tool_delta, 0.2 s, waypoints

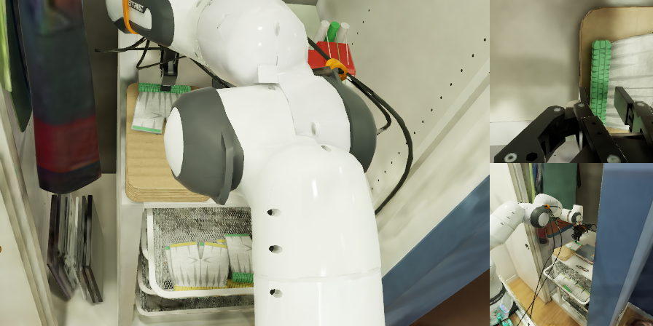R 7 837 773, -1 100 -1, 10 -1 -100, 33. Camera 885, 17 81 57, 98 -20 0

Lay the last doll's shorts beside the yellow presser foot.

R501502513501500501501
